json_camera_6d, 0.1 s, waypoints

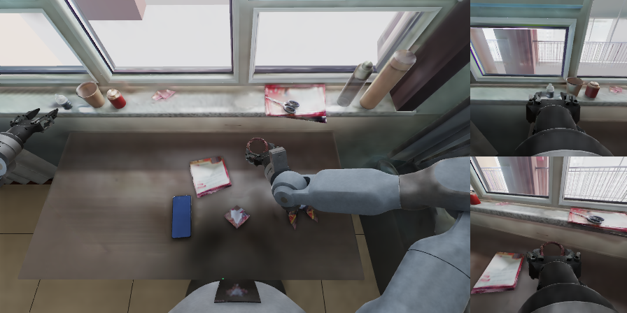R 86 -39 886, -22 -44 87, 96 -26 11, 83. L -663 -164 807, 1 -67 74, 100 1 -1, 64. Camera 906, -1 -43 -91
{"right": {"position": [0.086, -0.039, 0.886], "rotation": [-0.178, -0.862, -0.474, 0.959, -0.260, 0.112], "gripper": 0.083}, "left": {"position": [-0.663, -0.164, 0.807], "rotation": [0.000, -0.739, -0.674, 1.000, 0.006, -0.006], "gripper": 0.064}}

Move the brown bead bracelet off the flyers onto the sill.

{"right": {"position": [0.115, -0.023, 0.928], "rotation": [-0.213, -0.850, -0.482, 0.939, -0.315, 0.140], "gripper": 0.079}, "left": {"position": [-0.663, -0.163, 0.807], "rotation": [-0.001, -0.743, -0.669, 1.000, 0.012, -0.016], "gripper": 0.063}}
